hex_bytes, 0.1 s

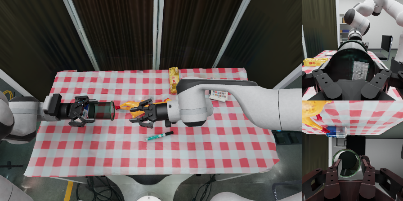R -78 702 316, -98 22 -2, 2 1 -100, 40. L -250 689 331, 100 0 2, 2 0 -100, 81. Camera 867, 0 87 49, 100 0 0

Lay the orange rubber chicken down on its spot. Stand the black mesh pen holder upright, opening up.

7CF84384E7FD75081187D80080080080080080083B
